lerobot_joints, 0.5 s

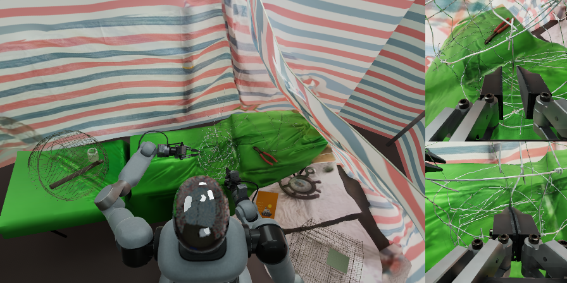R joints -87 68 16 123 19 -21 11, 449 -130 124, 91 23 -36, 21 -97 -8, 3. L joints 16 -58 27 -57 -31 -33 61, 558 21 117, 6 -96 -26, -92 5 -40, 17. Camera -160 -10 1351, 54 -3 -84, -3 -100 2
{"right_j1.pos": -87.4, "right_j2.pos": 68.0, "right_j3.pos": 15.7, "right_j4.pos": 123.2, "right_j5.pos": 19.5, "right_j6.pos": -20.6, "right_j7.pos": 10.8, "right_grip.pos": 3, "left_j1.pos": 15.7, "left_j2.pos": -57.5, "left_j3.pos": 27.0, "left_j4.pos": -57.4, "left_j5.pos": -31.0, "left_j6.pos": -33.1, "left_j7.pos": 61.5, "left_grip.pos": 18}

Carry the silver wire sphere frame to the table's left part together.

{"right_j1.pos": -87.4, "right_j2.pos": 68.0, "right_j3.pos": 15.7, "right_j4.pos": 123.2, "right_j5.pos": 19.5, "right_j6.pos": -20.6, "right_j7.pos": 10.8, "right_grip.pos": 0, "left_j1.pos": 15.7, "left_j2.pos": -57.5, "left_j3.pos": 26.8, "left_j4.pos": -57.6, "left_j5.pos": -31.0, "left_j6.pos": -33.0, "left_j7.pos": 61.5, "left_grip.pos": 0}
